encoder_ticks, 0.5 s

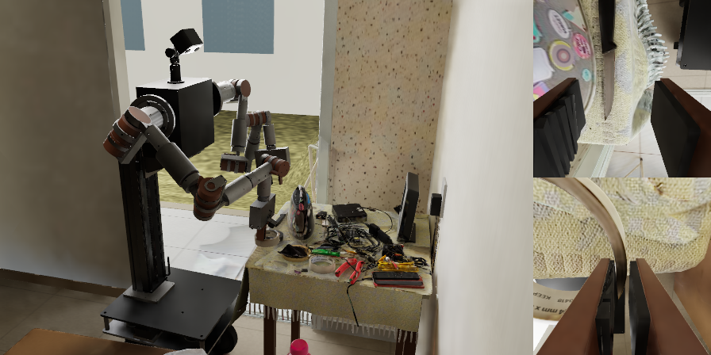R joints -38 65 36 -93 59 106 65, 391 -220 80, -6 -1 -100, -2 -100 2, 6. L joints -99 -115 139 -127 23 139 44, 317 163 147, 18 -10 -98, -98 0 -18, 36. Camera 933 -1683 876, -32 88 -34, 94 34 0
1613,2785,2453,991,2716,3255,2792,6,917,737,3632,608,2305,3624,2550,36

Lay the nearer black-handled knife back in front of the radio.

1625,2835,2452,1042,2711,3263,2792,0,917,737,3632,608,2305,3624,2550,35
